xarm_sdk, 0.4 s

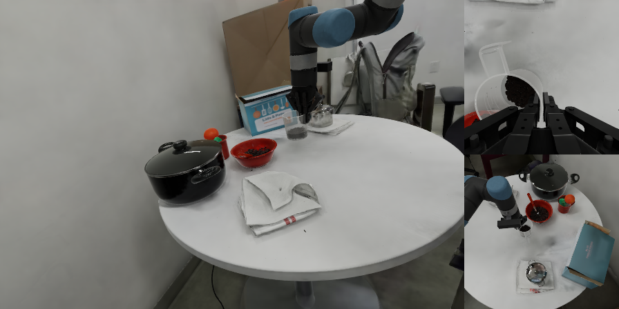R 656 -154 126, 8 0 -100, -100 0 -8, 4. Camera 221 449 361, 76 -51 -40, -62 -75 -22
arm.set_servo_cartesian([656.1, -154.4, 126.4, -175.2, 0.1, -90.3])
arm.set_gripper_position(44)

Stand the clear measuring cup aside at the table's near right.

arm.set_servo_cartesian([656.0, -157.4, 129.1, -174.9, 0.0, -90.3])
arm.set_gripper_position(0)
